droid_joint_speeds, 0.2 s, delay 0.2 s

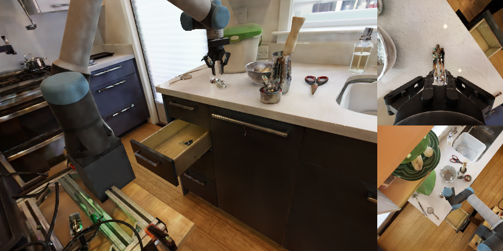R joints -197 -58 92 -125 -91 116, 660 -60 69, 0 -2 -100, -73 68 -1, 28. Camera -165 -643 369, 60 62 -51, 65 -74 -13

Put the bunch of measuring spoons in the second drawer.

[0.00, -0.01, 0.01, 0.00, -0.01, 0.00, 0.67]
